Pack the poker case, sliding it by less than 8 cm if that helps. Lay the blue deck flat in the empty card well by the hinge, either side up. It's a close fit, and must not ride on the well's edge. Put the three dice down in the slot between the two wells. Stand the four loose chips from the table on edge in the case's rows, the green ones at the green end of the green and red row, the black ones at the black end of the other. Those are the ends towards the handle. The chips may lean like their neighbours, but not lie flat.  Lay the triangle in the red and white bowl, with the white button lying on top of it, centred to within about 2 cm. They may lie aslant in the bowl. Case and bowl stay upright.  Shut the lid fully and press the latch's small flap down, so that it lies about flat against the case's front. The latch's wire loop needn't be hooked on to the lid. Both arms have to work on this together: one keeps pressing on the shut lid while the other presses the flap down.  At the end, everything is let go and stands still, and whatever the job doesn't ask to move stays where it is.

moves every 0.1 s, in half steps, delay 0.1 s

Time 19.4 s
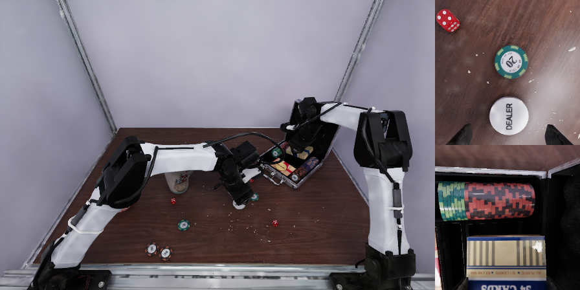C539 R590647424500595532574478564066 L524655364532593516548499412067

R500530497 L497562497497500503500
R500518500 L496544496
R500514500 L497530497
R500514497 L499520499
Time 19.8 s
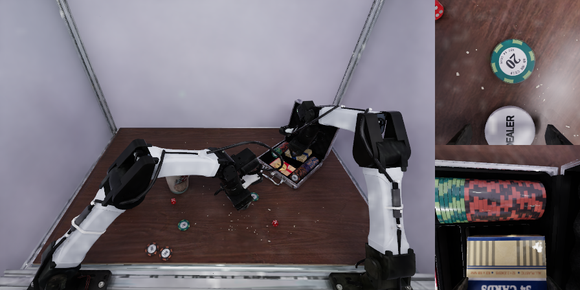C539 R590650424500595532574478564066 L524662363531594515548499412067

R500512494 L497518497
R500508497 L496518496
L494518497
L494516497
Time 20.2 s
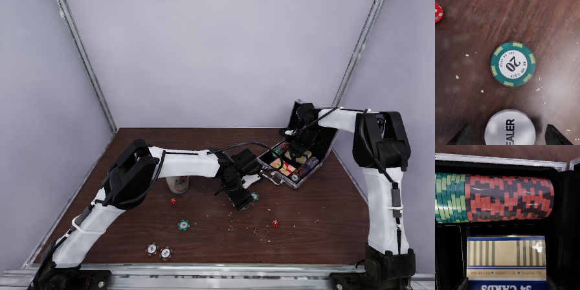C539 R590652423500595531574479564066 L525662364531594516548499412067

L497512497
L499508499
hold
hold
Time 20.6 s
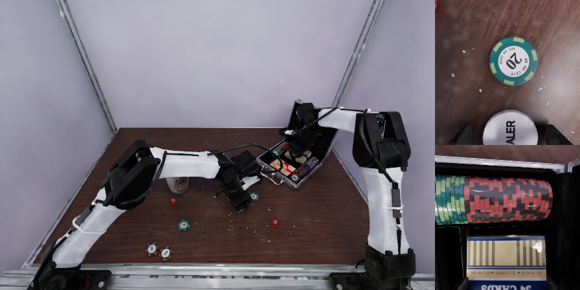C539 R590652423500595532574478564066 L524664363531594515548499412067

hold
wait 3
R493498507503500506490 L497502500499500501471
R485498517507498510490 L497502500499500501471
R480496525510496513490 L497502500499500501481
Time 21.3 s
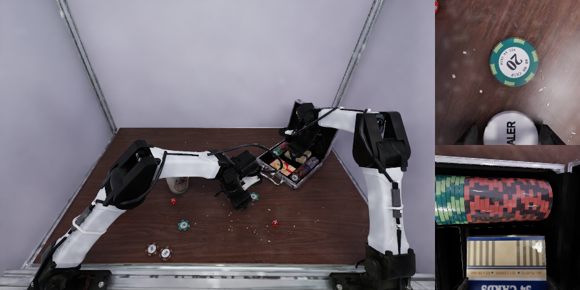C539 R590652423500595532574478564066 L524664364531594516548499412052

R475496532512496516490 L496502498499500501492
R478496529518494519490 L497502497499500501492
R481496526522492523490 L497502497499500501492
R482496525528492529490 L497502497
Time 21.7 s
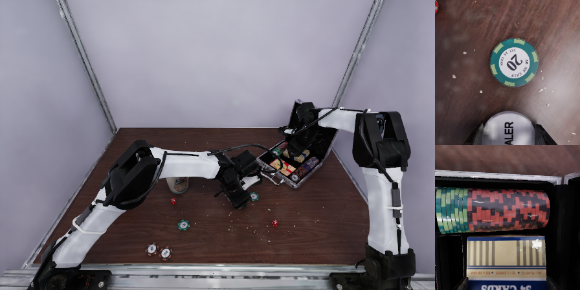C539 R588653425496594534574479564066 L524664364531594516548499412046

R482482525532490530490
R485482519530490529490 L497502497
R487488515526490527490 L496502498
R491490505518494522490 L496502498
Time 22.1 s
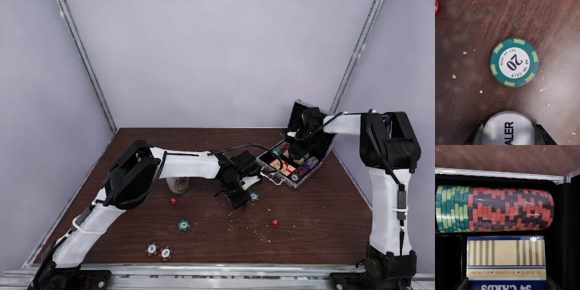C539 R589654424487590542574481564066 L524664364531594516548499412046

R494494494510496516490 L496502498
R494494494505496511490 L497502497
R494494497505498509490 L496502498
R494496497503498509490 L496502498
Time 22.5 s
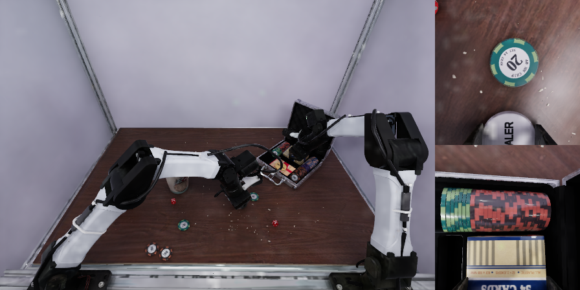C539 R589654424482587546575482564066 L524664364531594516548499412046

R494496497503498506490 L496502498
R494496497501498507490 L497502497
R496496496501498507490 L496502498
R494496497501498507490 L496502498
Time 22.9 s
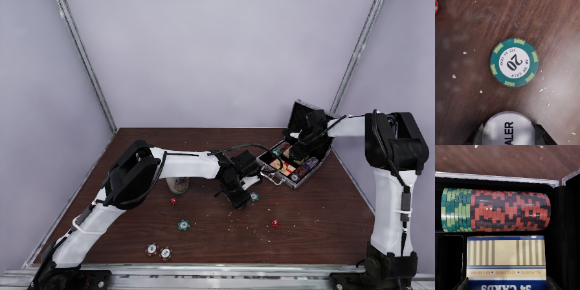C539 R589654424481587546575482564066 L524664364531594516548499412046

R494496497 L497502497
R494494497 L497502497
R494496497 L496502498
R494496497
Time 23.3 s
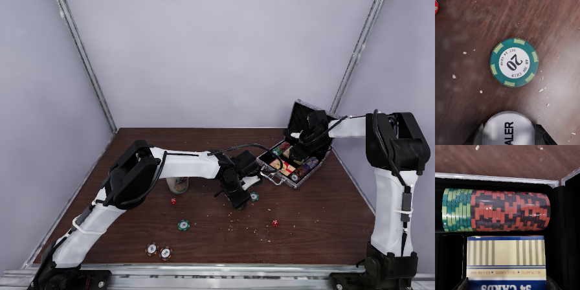C539 R589654424479586547575483564066 L524664364531594516548499412046

R494496497
R504492490495500491490 L492486494497500506490
R513488482492502483490 L486472491496500507490
R518480472482506476490 L469436482496500507490
R521472464472508468490 L457400472
R519458465468510464490 L417374466500502503490
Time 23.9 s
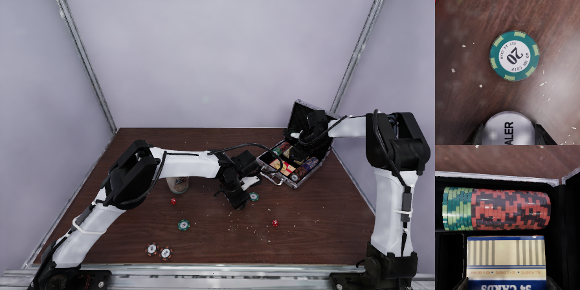C539 R589654424482587546575482564066 L523663363528595514548499413046

R522456462464510462490 L383352462
R517460478474510467490 L355352464504504496490
R516464502484510471490 L348366474504506493490
R522486509489510477490 L338398475503508494490
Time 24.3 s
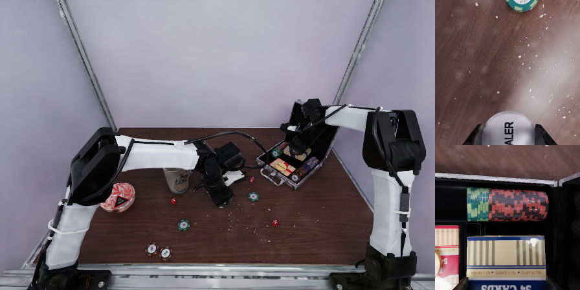C539 R587644421491593536572481566066 L504649357524596513548499412046

R528506506491512479490 L334426471499510496490
R531516501492512483490 L332442467497512497490
R530514502493510484490 L335444467497512494490
R525510509497510486490 L337450468499514493490
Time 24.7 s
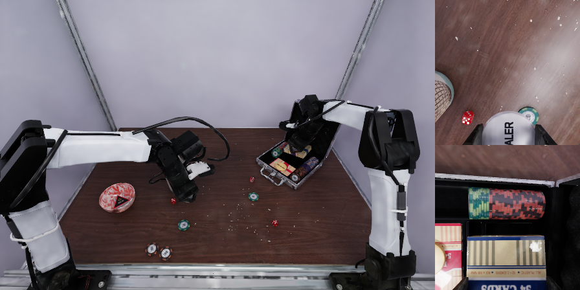C539 R587642421494594533572481567066 L477641354524596513548499412046

R525508512500510486490 L337456468497518491490
R522506512502508487490 L338468472499520490490
R517502509502506490490 L339476477502522490490
R513496507502504493490 L342488488506520489490
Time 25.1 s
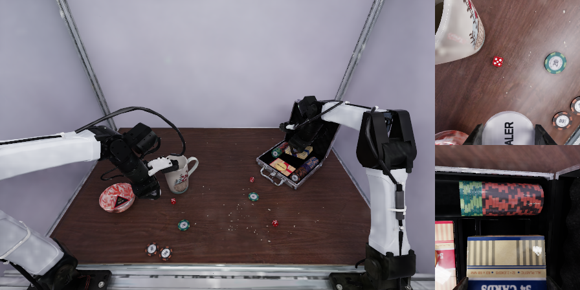C539 R588644421499595532573479565066 L449636353526596513549499413046

R506494506 L347496499510520487490
R504498502 L365512518510514487490
L383526531510510490490
R499502499 L433532528504510490490
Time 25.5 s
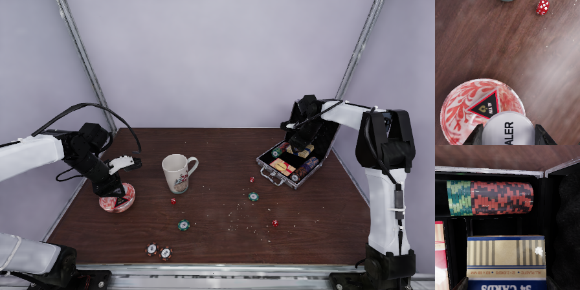C539 R590643422502594533573476564066 L421638356528595517552500415046

R497502497 L470534526500506492490
L502518517500508492490
L511500512503506492490
L514490506506506492490
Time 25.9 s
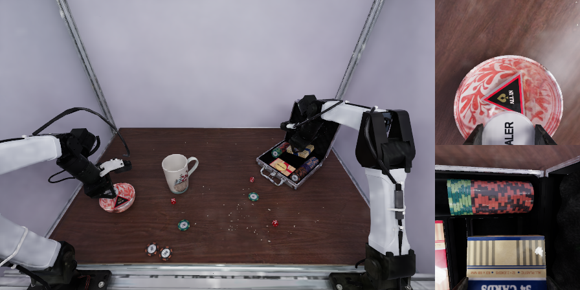C539 R590643422502595532573477564066 L413644359528595514552497415046

L514486503506504492490
L513486502504504493490
L514486500503504492490
L513488499503502492490
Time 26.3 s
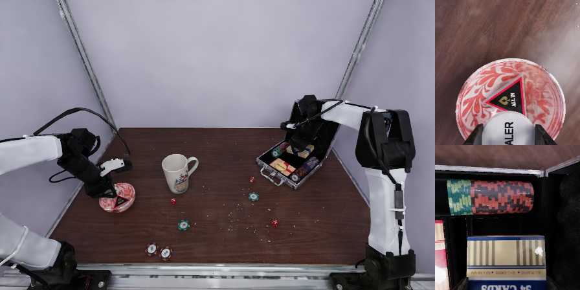C539 R590643422502595532573477564066 L414644360529594515551498414046

L510488499503502494490
L506490500
L501492499
L500496500
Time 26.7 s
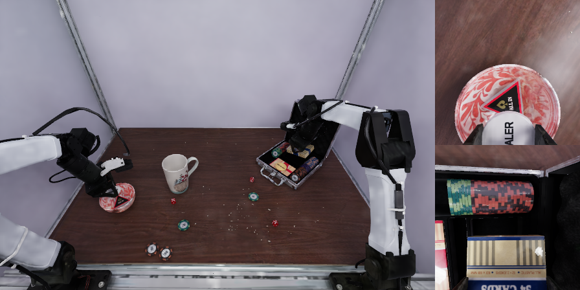C539 R590643422502595532573477564066 L415643360532593516550497413046

L499498499
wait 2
R500512503 L503510511504498502490
R498524507500500503490 L507520524507498502490
R500536508 L507538521506498500490
R498546510498500504490 L505554514
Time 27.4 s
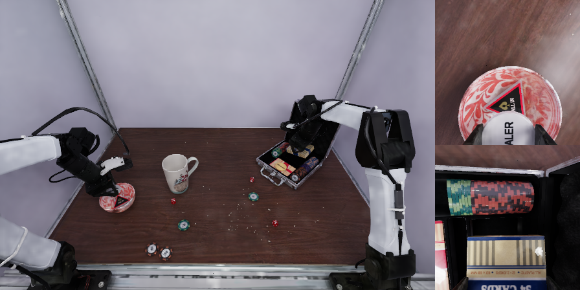C539 R590644422502595532573477564066 L415643361532593518550500413046

R500548506497500503490 L504562504
R500542506 L504558504497498500490
R500526506 L504550502497498500490
R500514506 L503548497494498500490
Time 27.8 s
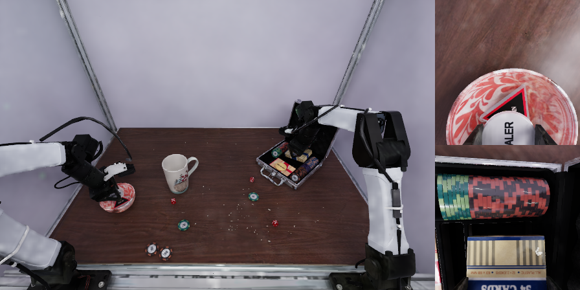C539 R590650422502595530573478565066 L415650361532593518550499413046

R500506508 L503540494
R500506506 L504528496
R501506504 L503518500
R500506503 L504516499
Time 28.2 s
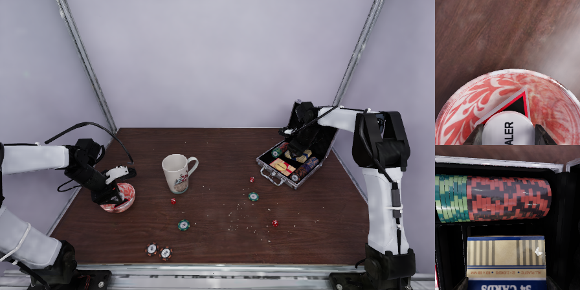C539 R589651423502595531573478564066 L415653361532593517550498413046

R501504504 L504516499
R503504503 L503516497
R503504500 L503514497
L502510496
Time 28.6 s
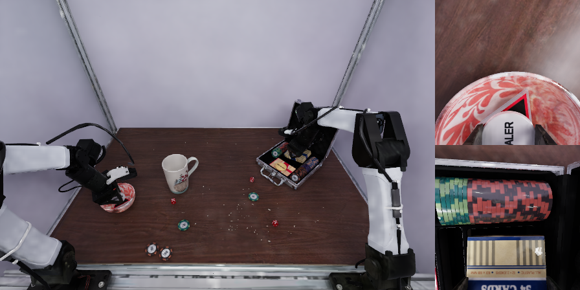C539 R589651423501595531573478564066 L416654361533593517549498413046

L501504499
hold
hold
L497500500500500503514
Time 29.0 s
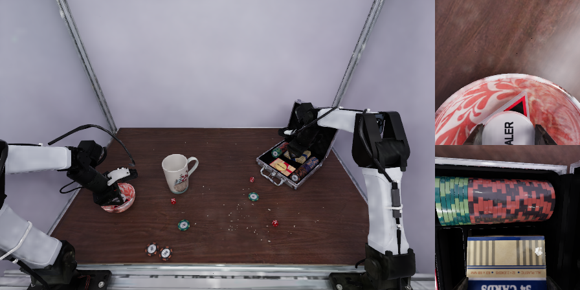C539 R589652423500595531573478565066 L416655361533593516550497414046

L497500500500500503511
L497500500501500501509
hold
hold
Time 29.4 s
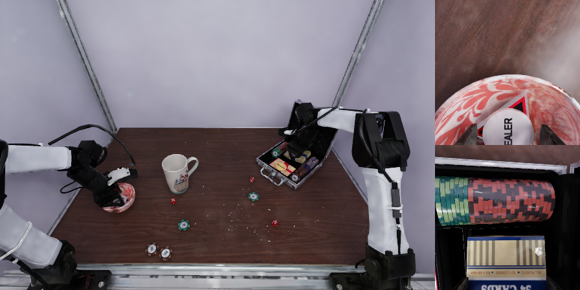C539 R589652423500595531573478565066 L416655361533593516550497414057

hold
R493498510501498504490 L497480486491496503500
R484498518505496509490 L496462470483494502500
R478496526510496513490 L486420471483470505500
R472494535514494517490 L476378484489448508500
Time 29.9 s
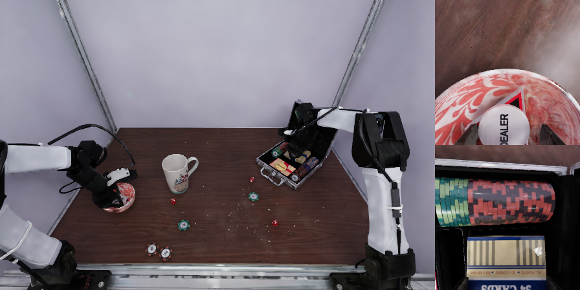C539 R589652423500595532573479565066 L416654359532594513552494415057

R475490532519492520490 L462372495500414508500
R478488529525490523490 L452386496505390509500
R480488528531490526490 L445422483506378503500
R480474528535488528490 L444442482507376499500
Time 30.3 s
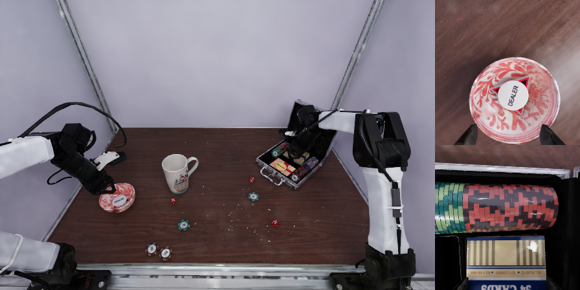C539 R589654424494594534574482564066 L411637359521594526579499438057

R483480522532488525490 L448458486511386495500
R485486517526488525490 L454470483514396492500
R490488507519490517490 L466486482510424493500
R492492497511492512490 L476494484507450496500
